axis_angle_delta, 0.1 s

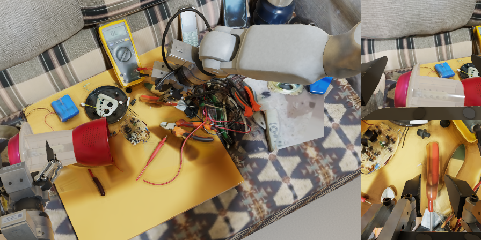R 603 -130 54, 28 38 -88, 80 -59 0, 30. L 534 215 238, 94 -13 -30, -15 -99 -2, 98. Camera 123 51 1076, 35 -18 -92, -45 -89 0

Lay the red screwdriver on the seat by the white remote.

right position: 0.8 0.9 -3.0; rotation: -0.72 0.62 -0.30 0.3; gripper: 3.1
